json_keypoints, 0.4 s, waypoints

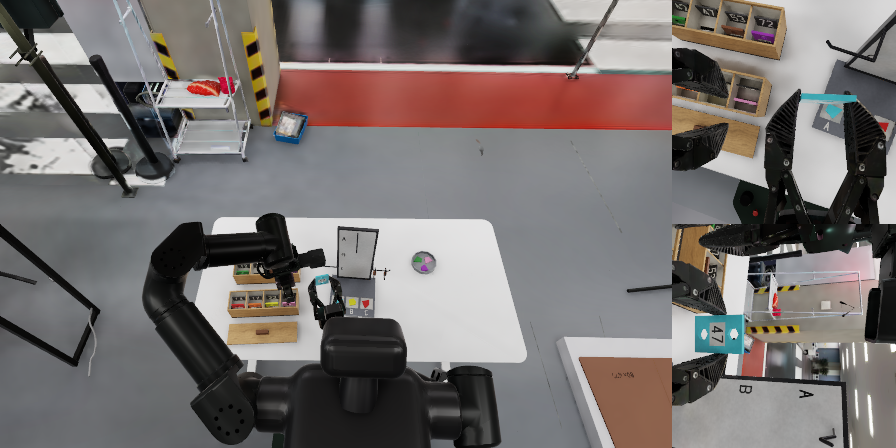R 427 102 201, 96 26 -15, 26 -97 -1, 44. L 381 209 184, 1 -1 -100, -95 -30 -1, 32. Camera -123 37 1324, 57 2 -82, 4 -100 0
{"right": {"points": [312.7, 71.7, 218.1, 419.2, 133.3, 201.0, 435.6, 71.7, 200.2]}, "left": {"points": [379.3, 209.5, 303.6, 356.2, 201.1, 183.3, 405.4, 216.7, 183.8]}}

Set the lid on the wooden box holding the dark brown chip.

{"right": {"points": [319.9, 19.9, 295.3, 438.0, 33.0, 275.7, 438.5, 13.0, 275.7]}, "left": {"points": [321.4, 286.5, 221.6, 296.1, 282.6, 101.5, 347.6, 289.6, 101.7]}}
